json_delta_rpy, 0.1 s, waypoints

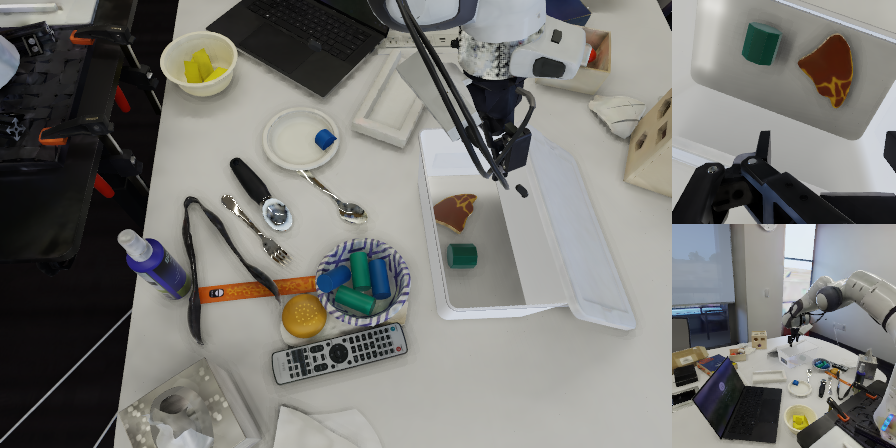R 777 -194 167, 17 -16 -97, -27 94 -20, 81. Camera 537 -553 689, 3 45 -89, 100 -6 0

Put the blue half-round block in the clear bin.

{"arm": {"position": {"x": -83.8, "y": 58.3, "z": 3.2}, "rotation": {"roll": -0.2, "pitch": 1.8, "yaw": 2.7}, "grip": 0.52}}
